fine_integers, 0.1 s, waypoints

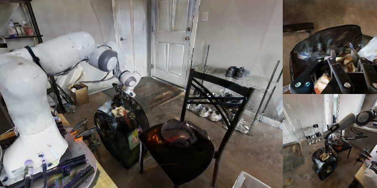R 515 323 -151, -58 30 -76, 29 94 15, 39. Camera -16 -573 483, 61 64 -46, 71 -70 -2
51512,32297,-15123,-2993,-24360,-3182,3941

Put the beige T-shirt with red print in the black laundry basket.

51774,32146,-16281,-2985,-24594,-3459,1314
